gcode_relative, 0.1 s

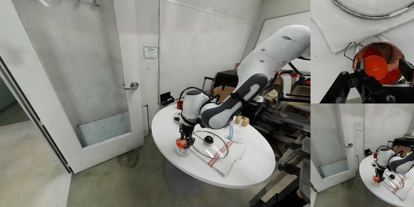R 595 309 72, -1 -1 -100, -93 37 1, 59. Camera 345 728 577, 72 -53 -45, -59 -81 1

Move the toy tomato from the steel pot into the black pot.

G91 G1 X0.0 Y1.3 Z-3.1 A0.0 B0.0 C0.0 S58.5
